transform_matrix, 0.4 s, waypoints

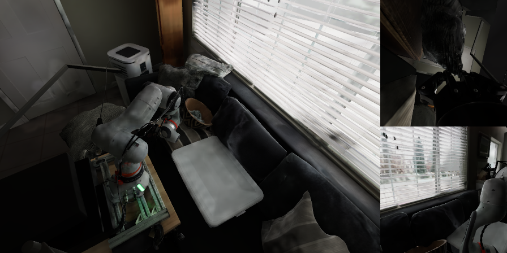R 170 531 237, -56 83 7, -19 -22 96, 24. Camera 38 -546 1257, 33 60 -73, 88 -48 0
matrix: -0.805 -0.195 -0.560 0.170 -0.521 -0.217 0.825 0.531 -0.283 0.956 0.073 0.237; gripper: 0.024

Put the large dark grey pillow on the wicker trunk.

matrix: -0.821 -0.207 -0.532 0.127 -0.493 -0.214 0.843 0.549 -0.289 0.955 0.074 0.209; gripper: 0.000
